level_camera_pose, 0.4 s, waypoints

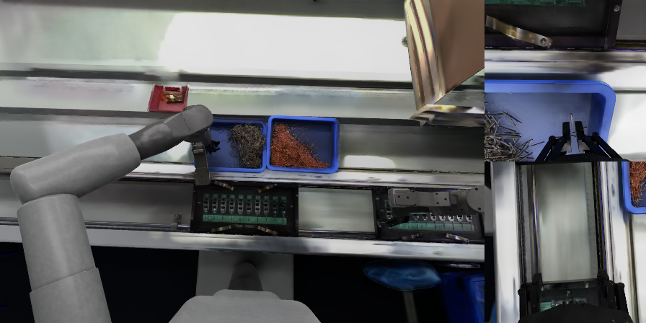R 393 807 62, -48 88 2, 4 0 100, 71. L -126 887 253, 0 100 0, -100 0 -6, 7. Camera 917, -1 97 24, 100 1 0
R598702266452588502504500600071 L468722313500600500400500494007

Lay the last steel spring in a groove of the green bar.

R598702266452588502504500600072 L469726312500600500400500494008
